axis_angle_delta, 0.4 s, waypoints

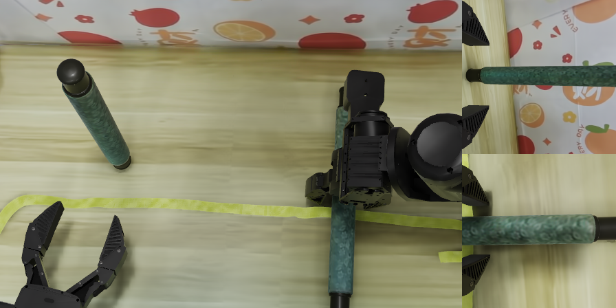R 376 -178 16, 0 1 -100, -19 -98 -1, 65. L 371 195 103, 92 -33 -20, -34 -94 0, 77. Camera 169 16 1021, 28 -3 -96, -10 -100 0

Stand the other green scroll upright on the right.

right position: 0.0 0.0 0.0; rotation: 0.32 -0.93 0.18 0.6; gripper: 1.6
left position: 0.0 0.0 -0.1; rotation: 0.77 0.26 -0.59 0.6; gripper: 7.8
